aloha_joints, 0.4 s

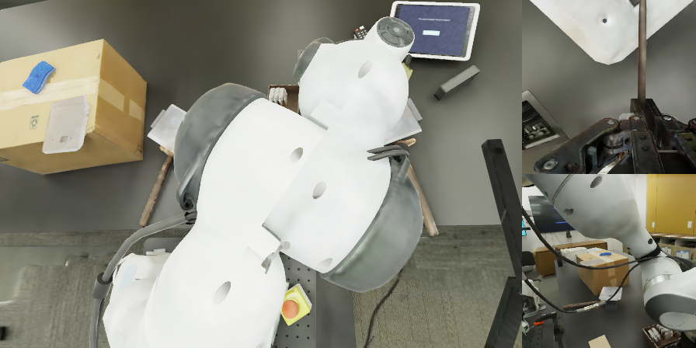R joints -46 43 18 -106 1 148 -100, 574 -279 168, 11 19 -98, -91 41 -2, 10. Camera 147 -203 954, 28 20 -94, 3 -98 -20
[-0.809, 0.748, 0.319, -1.843, 0.014, 2.574, -1.738, 0.11]

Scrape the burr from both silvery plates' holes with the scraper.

[-0.814, 0.755, 0.325, -1.833, 0.030, 2.560, -1.728, 0.00]
